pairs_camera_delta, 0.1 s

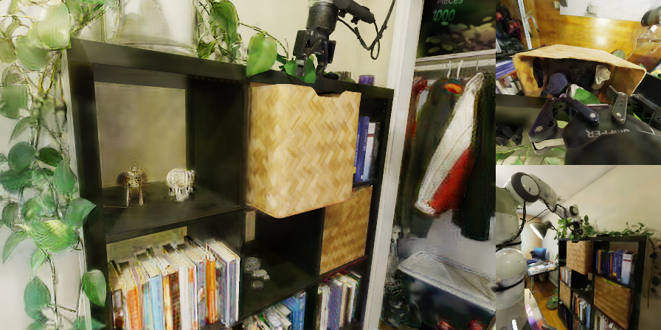R 166 -235 713, -14 93 33, -73 13 -67, 83. Camera 257, 3 -98 -19

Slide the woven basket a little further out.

position x=-10 y=+14 z=+0 rotation rx=+0.6 ry=+0.9 rz=+0.6 grip=-1
